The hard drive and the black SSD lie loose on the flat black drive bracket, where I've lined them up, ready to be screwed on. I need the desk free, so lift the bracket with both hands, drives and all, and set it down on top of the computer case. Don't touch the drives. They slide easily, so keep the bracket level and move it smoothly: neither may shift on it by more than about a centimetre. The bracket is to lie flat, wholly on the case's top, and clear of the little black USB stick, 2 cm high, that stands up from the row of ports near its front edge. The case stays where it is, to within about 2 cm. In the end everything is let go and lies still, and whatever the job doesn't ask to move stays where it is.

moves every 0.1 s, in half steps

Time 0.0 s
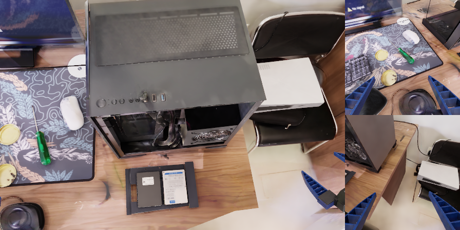C568 R599667282462560571588501547103e602622170 L391669261521558579597501474102e420645161

R494502499502496498488 L506502499500502500493
R488502500507492497489 L514502498500506502493
R472506499513484496483 L531506497497512504490e488472476
R462508497517476493488 L545508498495516503493e485462469
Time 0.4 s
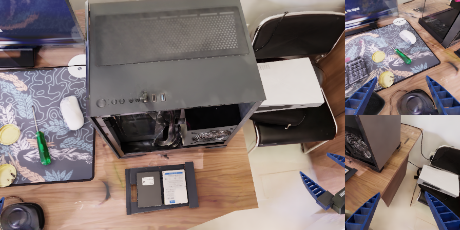C568 R595668281457556571583493555084e600624170 L395669261524559577595502469092e420643159

R450512495522468490483 L560514492493522505490
R442516496528464489488 L568514494495526507492
R432520496533458487483 L578516493493528507489e484474485
R428522496535454486488 L585520492493532507493e476466486
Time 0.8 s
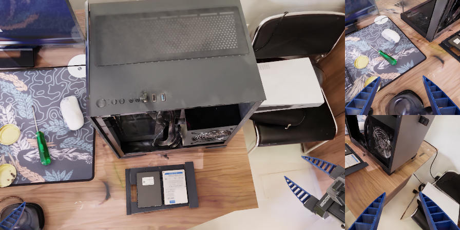C568 R582672280442547567561470574063e595632173 L410672260535564569587505451079e417638157

R421524497537448484483 L595526490490536508490
R416528496540446482488 L599526493490536508493
R414532495542444483483 L603528491492540509489
R414536495542442481488e518520546 L605530492492540509492e456484521
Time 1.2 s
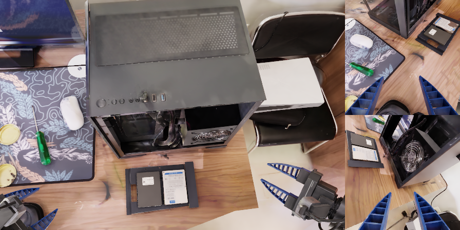C568 R565678278424539552521440577041e594641180 L430678258547571553570506429066e412636159

R414540495542440481483e530512552 L605532494492540511489e446484533
R414544491540440481487 L605536490490542510493
R418546492540442481483 L601536493492540509490
R422544495540442481488e525510567 L598536495493540507492
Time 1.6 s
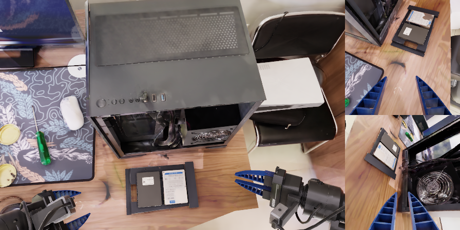C568 R548688276412540527480418554019e597644192 L450687256554578533547505412053e403637169

R430544496538446482494e531502568 L590538493493538507500e457516584
R434548493536448482500 L584538494495534507500e462512591
R442544494531454483500 L572538494495532507500
R448538497529458487500e512502559 L568534495495530507500
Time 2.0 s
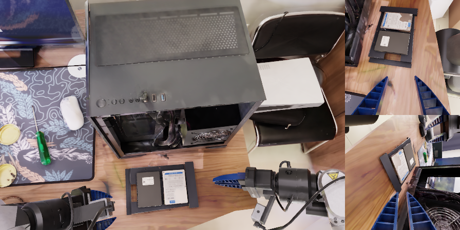C568 R535697275412547507455413520016e600646205 L466695254555582516525502403050e398641186

R460532497524466488500e517494552 L555530499495522505500
R468532495518470489500 L547524500495520503500e490506567
R476522496514480492500 L529518499498514502500e480490555
R484512501509488495500 L516512499500510502500
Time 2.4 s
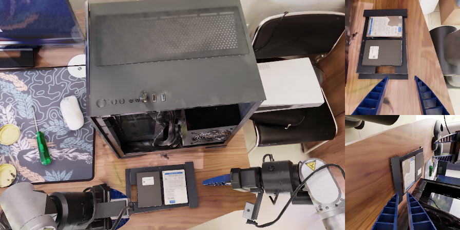C568 R530703274415553497447415500016e602646212 L474700254554584507513500401050e397643197

R492504501504494499500e512490514 L508506499
R496500501e512490510 L504500503e496496510
hold
hold
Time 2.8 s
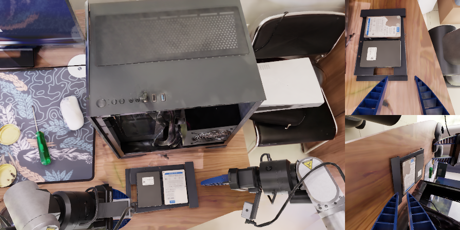C568 R529703274415553496447415498016e603645214 L475700254554584506512500401050e397643199

hold
hold
R496506501 L506510503
R493512503 L510522504
R489516502 L511530504
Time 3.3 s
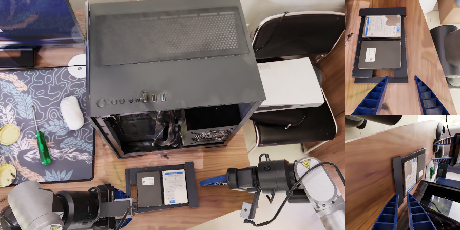C568 R529705274416554496447416498016e602645214 L476703254554584506512500401050e398644199

R487518502 L511532504e502504513
R487518502e500500512 L511530504e502502514
R490518500e502498513 L510530502
R494514497 L510522502
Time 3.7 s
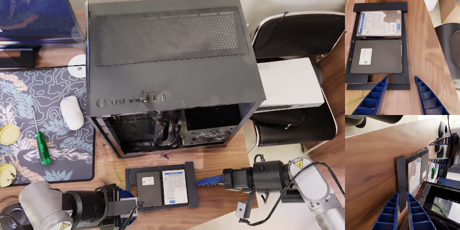C568 R527709274415553496447415498016e601646216 L478709255554584506512500401050e399646201

R494508499 L508514499
R496504501 L504506501
hold
hold
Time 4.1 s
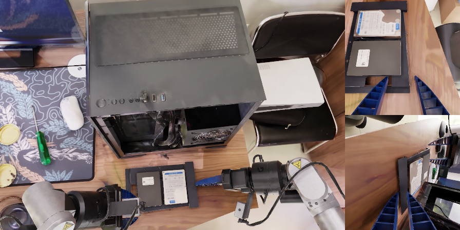C568 R526710274416553496447415498016e601646216 L479710255554584506512500401050e400647201

hold
R498502500 L500500502502502500470
R500504500 L500500502500502500470
R500506500 L498500500500500500483
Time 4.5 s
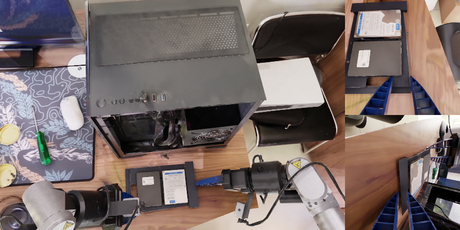C568 R526710274415553496447415498016e601646216 L479710255554584506511500401033e400647201

R500508500 L498500500500500500489
R500508500 L498502498500500500489
R500508500 L500500500500500502489
R500500500
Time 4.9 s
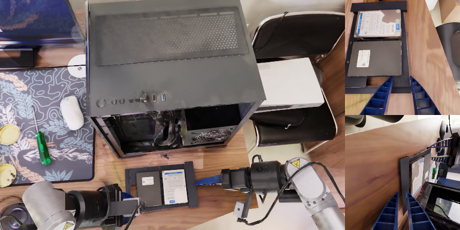C568 R526711275415553496447415498014e600647217 L479710255554584506511500401033e400647201

R500500500
hold
hold
hold
R494502499
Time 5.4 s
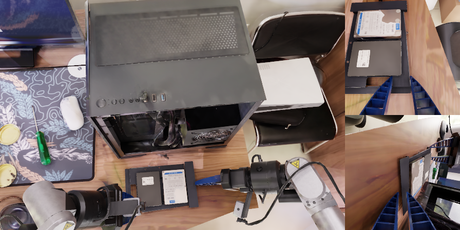C568 R526711275415553496447415498014e600647217 L479710255554584506511500401033e400647201

R486502498
R482502497
R482502497
R482502497
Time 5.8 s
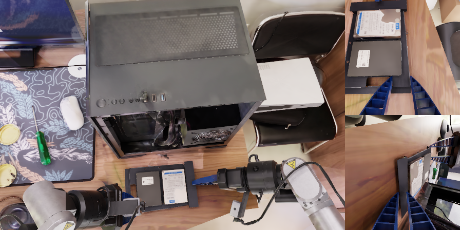C568 R523711275416553497447416498014e600647217 L479710255554584506511500401033e400647201

R479502494
R485502493500498502485
R489502492500498502485
R489498492500500502492
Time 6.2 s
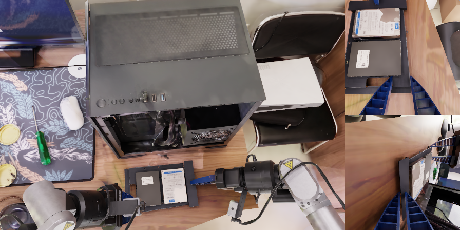C568 R522712275416554497446416497009e599648217 L479710255553584506511500401033e400647201

R489498492500500502492 Le493494503
R489498492498498502492 Le493494503
R491498492
R491498492
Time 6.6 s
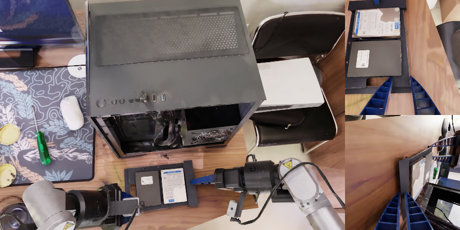C568 R522712275416554497446416497009e599648217 L479710256553584506511500401033e399646202

R491498492
R491498492
R491498492
R492484490 L502486498
R492468490 L502470498
R493444491501500504492 L504444499
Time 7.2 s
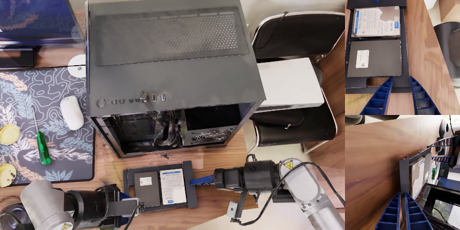C568 R521708274416554497446416498009e601646216 L478707255553585505511499401033e398644203

R493426491 L504424501
R492404486500502502492 L502402500503504496490
R493390483500502500492 L500388500503506496490e458444543
R491380480502504502492 L498378500505506497490e452428553
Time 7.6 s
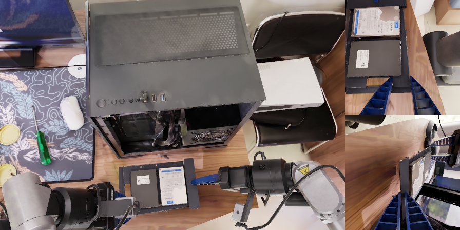C568 R520688272416554499446416500009e608640212 L477688253553585503510498401033e391636209

R490376476504504503492 L496374497506508499490
R490376476502504500492 L494372497506508499490
R490376476502504500492 L494372499505508497490e469410551
R491374480e523466498 L496372499507508497490e469396547
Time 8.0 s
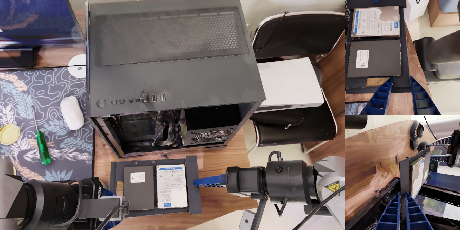C568 R519663268415553502447415503008e615630210 L475662252554584499504496400033e385620219

R491376482504502501492e521468508 L496372499508506499490
R492376486504504501492 L498372502508504499490
R492376486 L499372504509504497490
R493376491 L501372506507504497490e495396515
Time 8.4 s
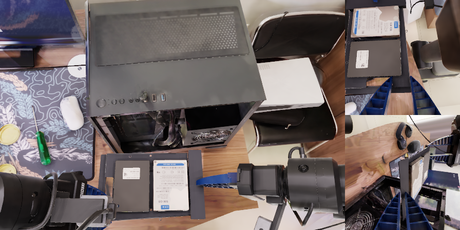C568 R517637266415553505448415506008e619622215 L473637250553585499501498400033e383603226

R495376493504500499493 L501370508505502497490e500390510
R497384504506500499493 L504380515
R500394510506500499493 L506390521
R502418523 L511412532
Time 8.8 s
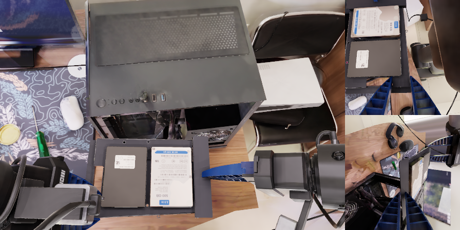C568 R517615267415553506448415505008e623610226 L473615253553585499500499400033e385587231

R505436531 L511430541e521452530
R506456548 L513448555502502498490e522452524
R508468562 L515460567
R509482575 L517474580
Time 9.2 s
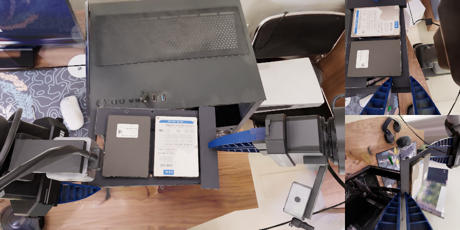C568 R519606279415553507447415503008e623599233 L474606265553585499499499400033e390579237

R510490581 L518482586
R512496583 L519488589
R512498585 L519492591
R510500585 L519494591
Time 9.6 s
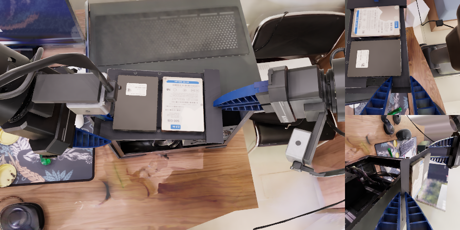C568 R522605297415553507447415504008e620592242 L477605283553585499499499400033e398575246

R510498585 L519494591
R510500585 L517494590
R508502585 L517496590
R508508585 L517502590
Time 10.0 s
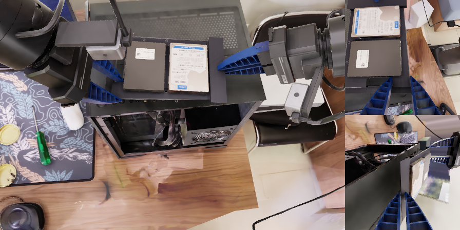C568 R525606315416553507447415504008e613595255 L480606302553585499499499400033e408572254

R508512583500500502493 L517508588501500496490
R505520568 L514516573
R503528553 L512522557
R501530531e488494512 L510524534
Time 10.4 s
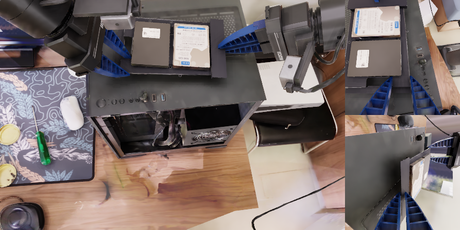C568 R526612329415553507448415504008e606598263 L481611315553584499498499400033e418571260

R500528514e500490500 L507522517e508496501
R500516502 L509510508e503490496
R496502497 L506496503
R496498497 L506492503
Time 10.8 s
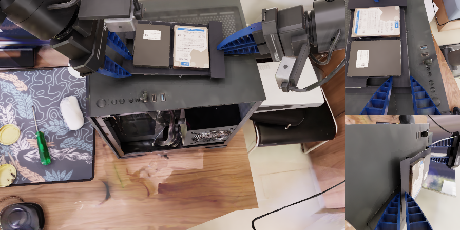C568 R526615330415553508447415504008e606596263 L481614316554584498499499400033e418571260

R496498497 L506492503
R498498498 L506492501
R498498498 L506494501
R496498497 L506494501
R496500497 L504494501
R499500496 L504494501
R499502496 L504498501
R496506497 L504502501
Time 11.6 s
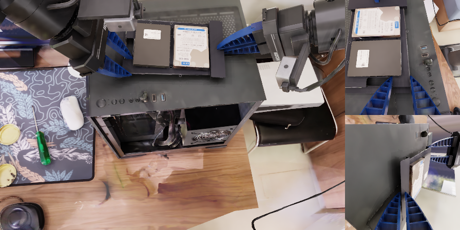C568 R527614330415553508448415504008e606596263 L481614316554584499499500400033e418570260

R496506497 L504502501
R496506497 L504502501
R496508497e505488495 L504504503e503488496
R496508497e507486495 L504504503e503484494
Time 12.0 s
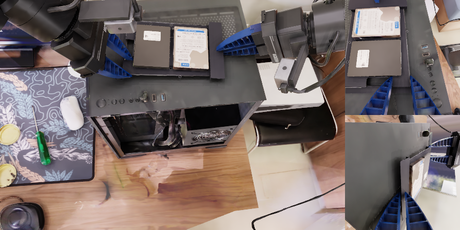C568 R527616330415552508448415504008e606596263 L481615317554584499499499400033e418570260

R499506496 L504500501
R497508495 L504504501
R497508495 L504504501
R500500500 L500500500
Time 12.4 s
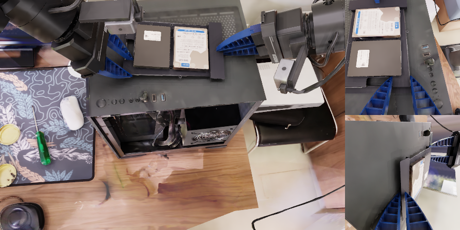C568 R527616331415552508448415504008e607595262 L482616317554584499499500400033e418569259

R500500500500500500493
hold
hold
R500502498500500500514
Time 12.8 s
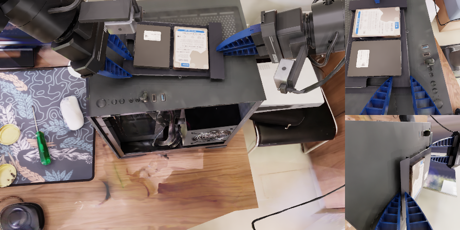C568 R527616330415552508448415504009e607595263 L481616317554584499499500400033e418569259

R502504498500500500506
R508502499
R516506501
R522504502
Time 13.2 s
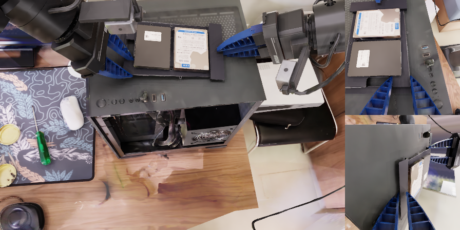C568 R528616330415552507448415503013e607595262 L482616317555584499499500400033e418569259

R526504502
R530498503 L500502500500500502514e505488497
R532490503e508478491 L500502500500500502514e505488497
R531474499e508470489 L496500501502500502509
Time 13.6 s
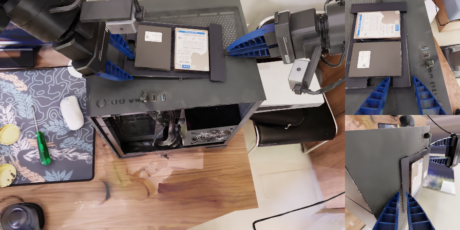C568 R533615330415552507448415504013e609593261 L482615317555584499498500400044e418568259

R529464495 L494500501
R525458484 L488488500
R525458474 L484478499
R523464459 L481466493
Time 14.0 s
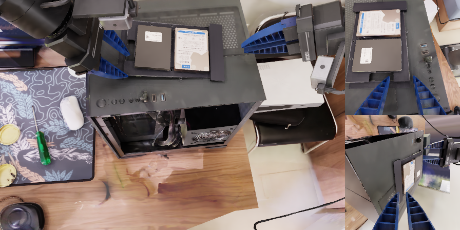C568 R537606325415552507448415504013e612587256 L479613316554584499498500400044e418567258

R521474449 L478460484
R519482448 L478462462
R518490452 L482466442
R514498466 L488474441
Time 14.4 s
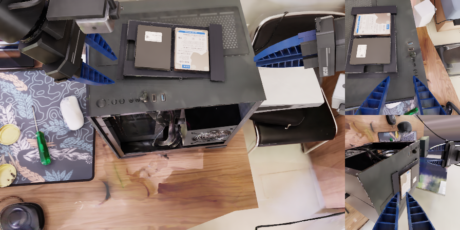C568 R540602315415552507448414504013e617582247 L475605308554584500499500400044e412563252

R510502477 L495484448
R504502489 L499494469
L500498490
hold
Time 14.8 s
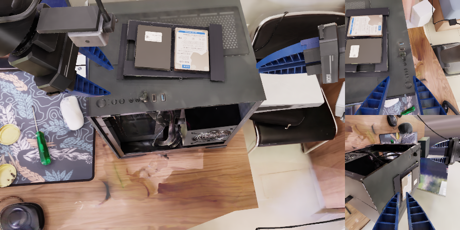C568 R541602312415552507448415504013e618580244 L475604303554584500498501400044e408562248

hold
hold
hold
hold
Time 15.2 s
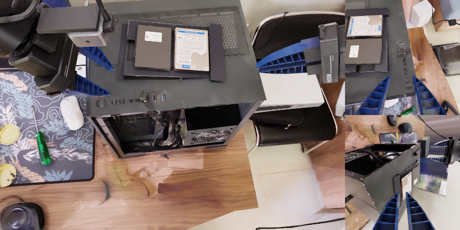C568 R541602312415552508448415504013e618580244 L475604303554584500498500400044e408562248

hold
hold
hold
hold
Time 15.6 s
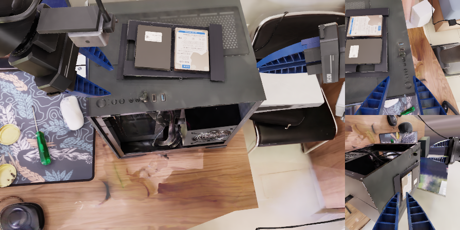C568 R541602312415552508448415504013e618580243 L475604303554584500498500400044e408562248

hold
hold
hold
hold
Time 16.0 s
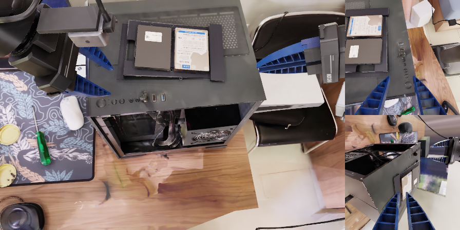C568 R541602312415552508448415504013e618580243 L475604303554584499498500400044e408562248

hold
hold
hold
hold
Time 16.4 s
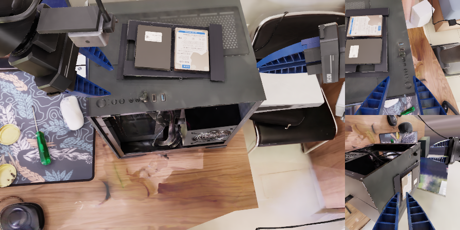C568 R541602312415552508448415504013e618580243 L475604303554584499498500400044e408562248

done
